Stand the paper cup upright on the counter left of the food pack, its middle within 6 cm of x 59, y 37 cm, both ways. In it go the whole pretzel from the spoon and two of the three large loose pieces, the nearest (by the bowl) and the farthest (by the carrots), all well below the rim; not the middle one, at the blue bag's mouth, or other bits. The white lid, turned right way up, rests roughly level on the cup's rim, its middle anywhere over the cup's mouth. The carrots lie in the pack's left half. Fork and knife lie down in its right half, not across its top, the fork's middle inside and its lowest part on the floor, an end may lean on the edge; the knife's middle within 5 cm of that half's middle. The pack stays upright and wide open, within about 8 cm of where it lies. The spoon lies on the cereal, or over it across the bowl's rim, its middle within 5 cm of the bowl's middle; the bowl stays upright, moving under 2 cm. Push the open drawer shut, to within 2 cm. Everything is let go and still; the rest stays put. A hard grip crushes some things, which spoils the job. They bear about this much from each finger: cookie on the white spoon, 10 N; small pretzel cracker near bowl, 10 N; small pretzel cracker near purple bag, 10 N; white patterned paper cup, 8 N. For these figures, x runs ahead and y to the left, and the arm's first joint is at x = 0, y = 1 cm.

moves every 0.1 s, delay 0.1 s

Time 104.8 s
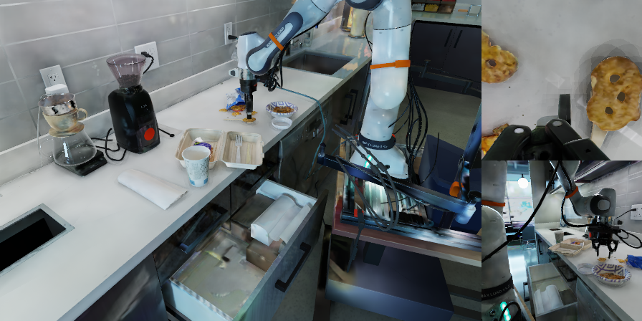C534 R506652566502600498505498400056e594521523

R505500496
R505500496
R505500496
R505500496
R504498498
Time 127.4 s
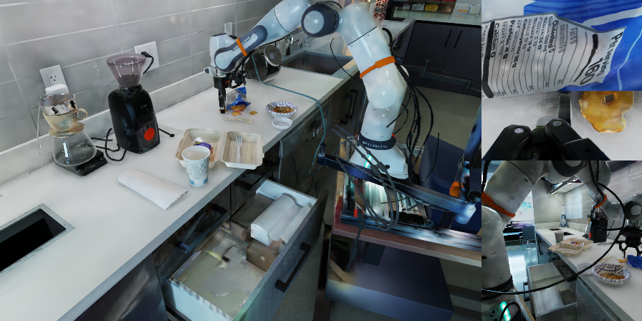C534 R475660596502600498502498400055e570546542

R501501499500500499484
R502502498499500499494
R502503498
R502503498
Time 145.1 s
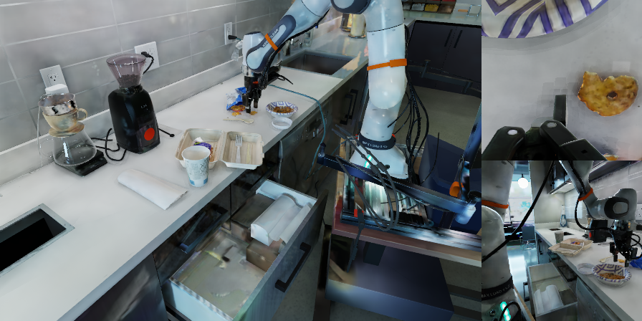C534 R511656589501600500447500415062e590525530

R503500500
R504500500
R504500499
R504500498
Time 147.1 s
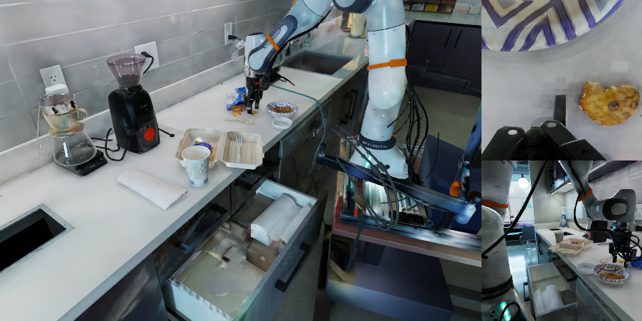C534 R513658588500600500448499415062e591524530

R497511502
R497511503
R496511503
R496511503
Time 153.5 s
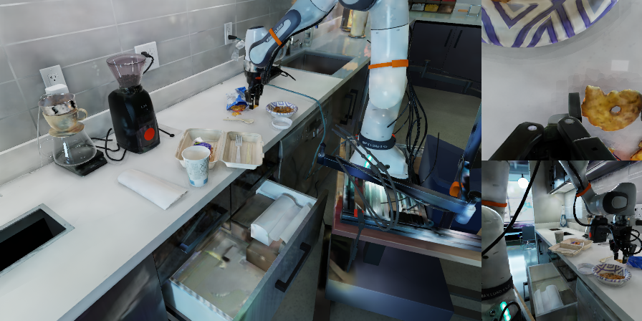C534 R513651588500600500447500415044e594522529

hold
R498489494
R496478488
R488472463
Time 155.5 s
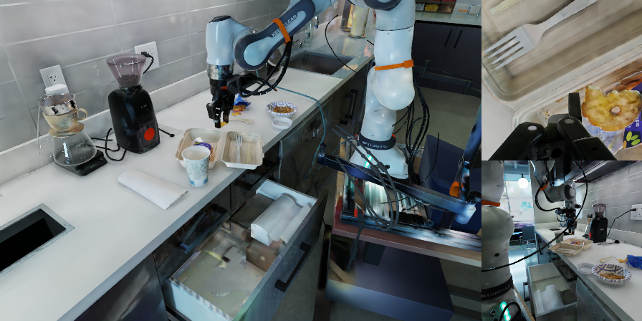C534 R479627494498600500447499415044e592520507

R466488419
R467489424
R468490428
R472493440
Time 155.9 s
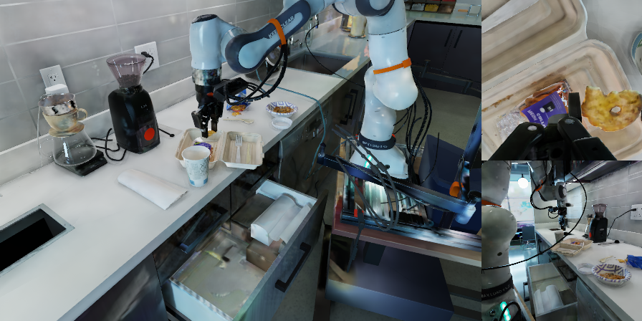C534 R471623470498600500447499415044e583525502

R475496449
R482502466
R487508480
R493507490
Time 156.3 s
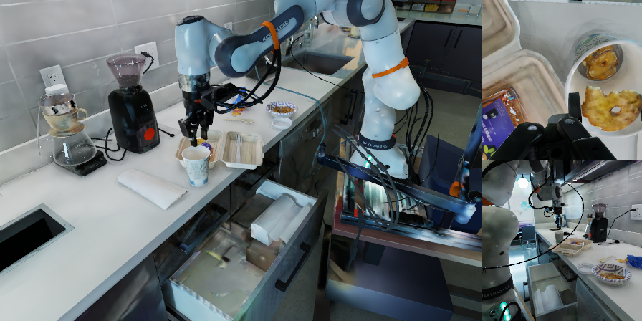C534 R464622455499600500447500415044e576531498

R497504496
R499500497
R501497497
R501497497
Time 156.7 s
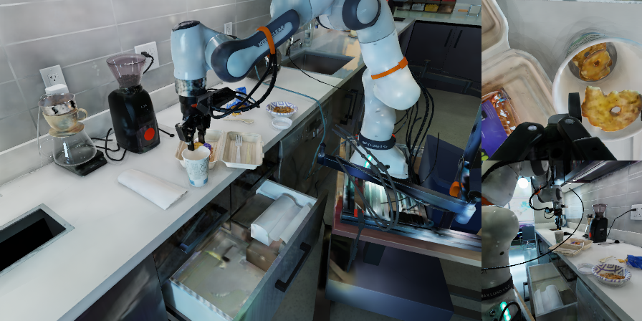C534 R463625454499600500447500415044e573533497

R502497497
R502498497
R501499497
hold
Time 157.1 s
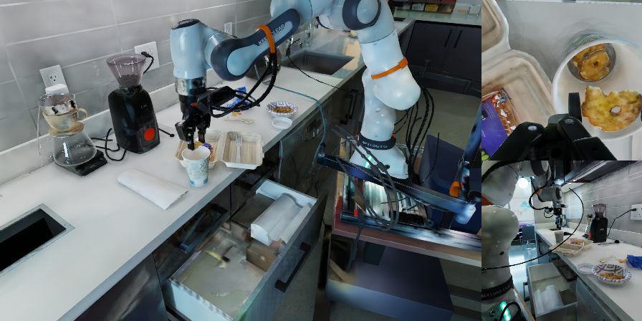C534 R463624454500600500447500415044e573533497

hold
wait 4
R498507502
R497515503
R497521503
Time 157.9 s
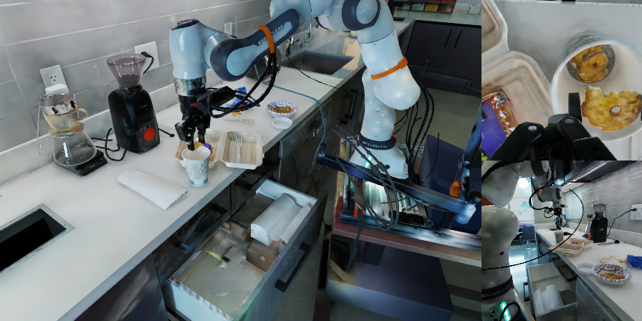C534 R463624454500600500447500415044e573534497

R496524501
R496522500
R495520499499499503500
R496513499499499503505
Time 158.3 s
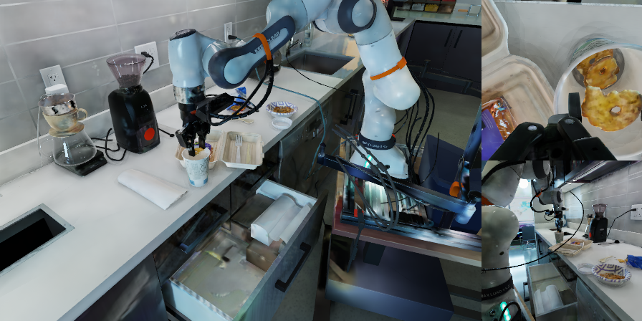C534 R463631455502600501447502415044e570536497

R498507499499499503505
R499503499499499503500
R499501499499499503500
R499501500499499503500
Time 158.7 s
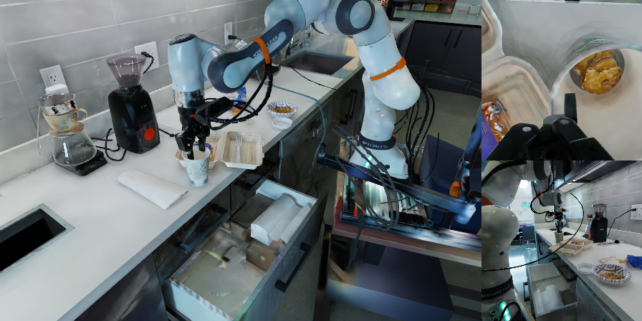C534 R462633454502600501447502415049e570537497

R499502500499499503500
hold
R503501501
R503499502
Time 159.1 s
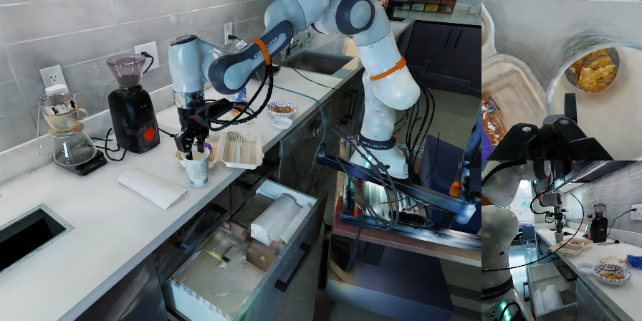C534 R461634454500600500447500415049e570537497

R503497503
R502496503
R502497502
hold
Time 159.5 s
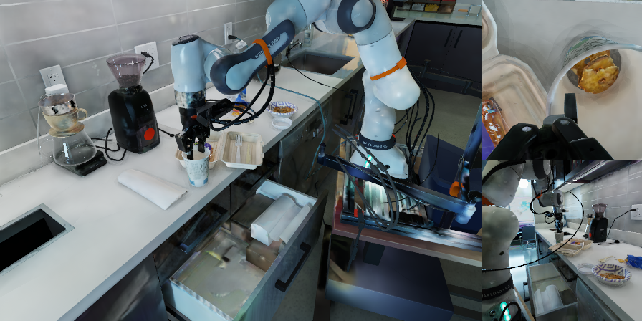C534 R462633454499600500447499415049e570536497

hold
hold
R499502500
R498501499
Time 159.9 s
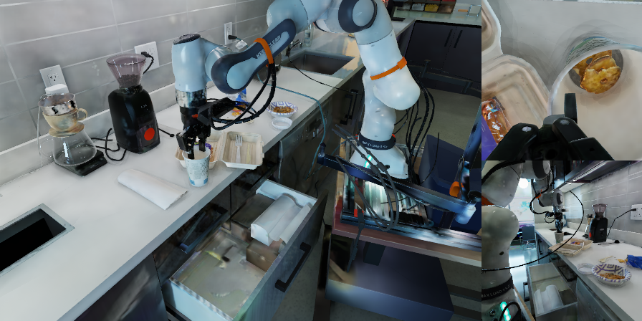C534 R463633454499600500448500415049e571535497

R498501499
R499501498
R499501498
R499501498
R499501498
R499501498
R499501498
R499501498
R499501498
R499501498
R499501498
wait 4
R498499500
R498499500
hold
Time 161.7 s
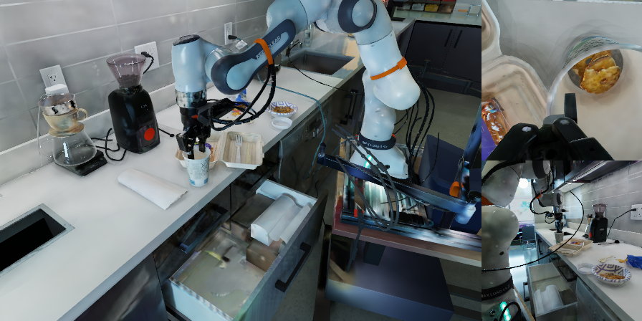C534 R462633454499600500448500415049e571535497

hold
hold
hold
hold
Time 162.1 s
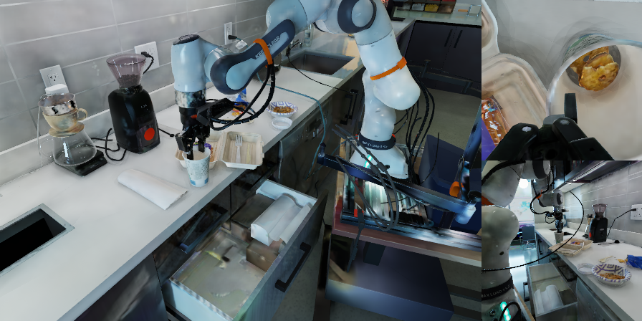C534 R462633454499600500447499415049e571536497

R501485500
R502471500
R508462518500499499480
R516458537501497499480
R524472562501495498483
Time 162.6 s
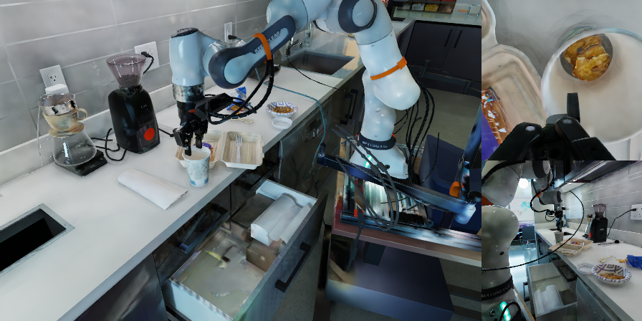C534 R460628455498600499448498415041e572535498

R532489580501494498493
R539505590501493498500
R542514592501493498500
R542517589501493500500
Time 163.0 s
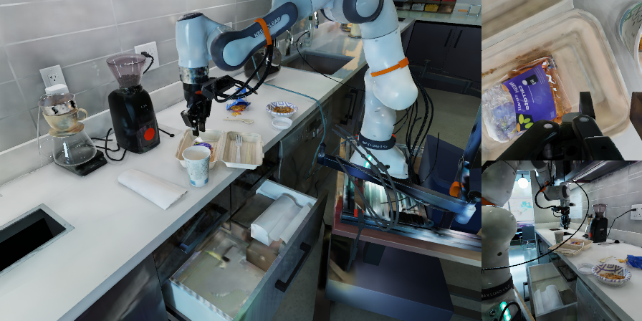C534 R464623476500600499453499412029e578529504

R542517586500493501500
R543516583500492501500
R542514582500492501500
R542514582501492501500
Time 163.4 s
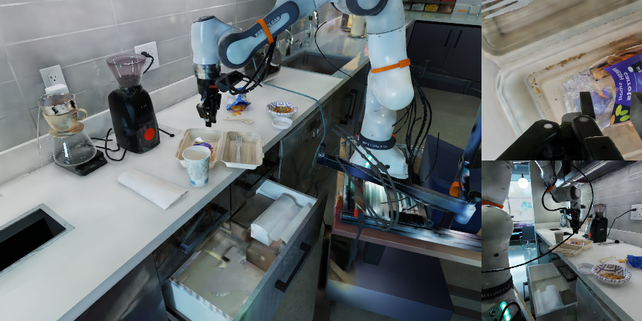C534 R471629503501600499459500409029e584524510

R540514581501492501500
R539514580500492502500
R538514579500492502500
R537514577500492501500
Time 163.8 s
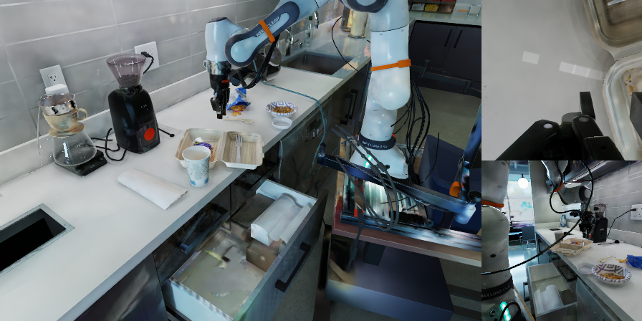C534 R479634530501600500466500406029e589522516

R536514575500492501500
R532512566500493501500
R528511558500493502500
R523510546500494501500
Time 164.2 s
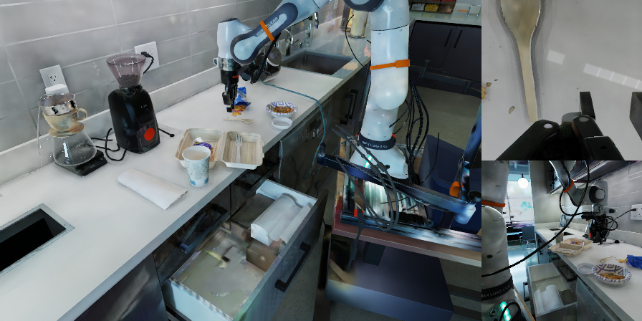C534 R488638554501600500473500404029e591522521

R518510536500495501500
R513509523500496501500
R509507514
R507506507
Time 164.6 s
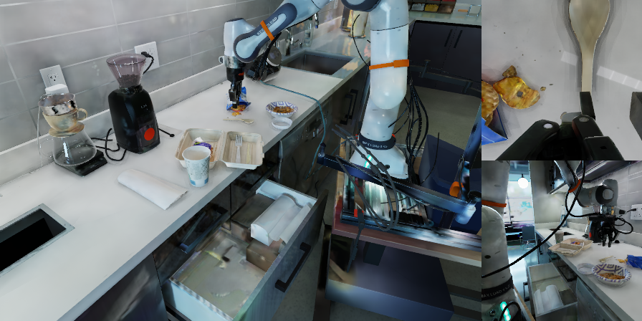C534 R492640566500600500477500403029e591522524

R506504504
R505503503
R505503502
R505503501
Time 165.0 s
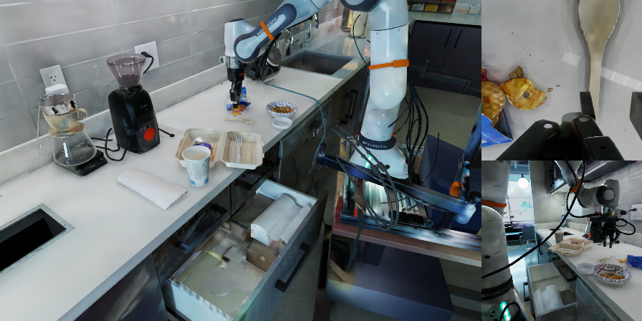C534 R493641567500600500478500402029e591523524

R505503501
R505503501
R505503501
R505503500
R504502499
R503500498
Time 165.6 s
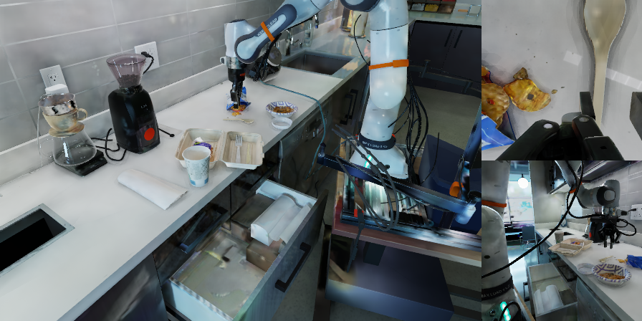C534 R493641568500600500478500402029e591523525

R501498497
R501497498
R501497499
R502497500
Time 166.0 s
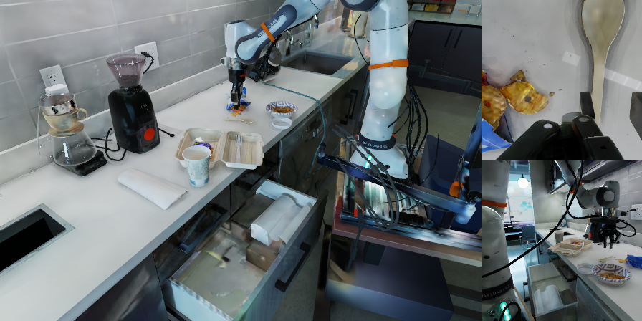C534 R493642568500600499478499402029e591522525

R502498500
R502498500
hold
hold
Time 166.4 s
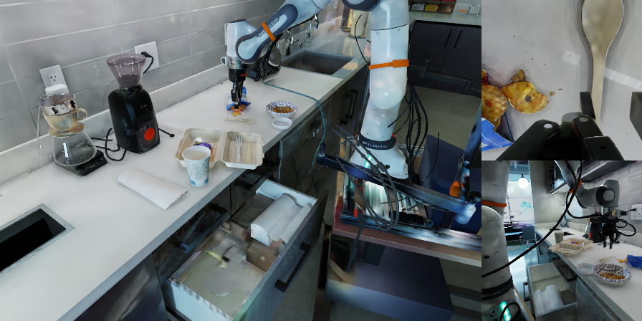C534 R494641568499600499478499402029e592522524

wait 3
R500510500
R500520500
R499530501
R497537502
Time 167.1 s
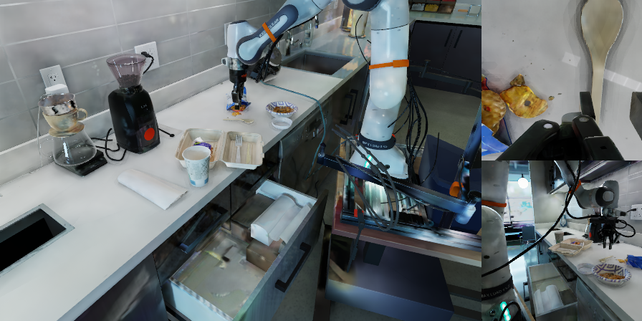C534 R495643567499600499478499402029e592522525

R496536503
R495532503
R495525503
R495520504
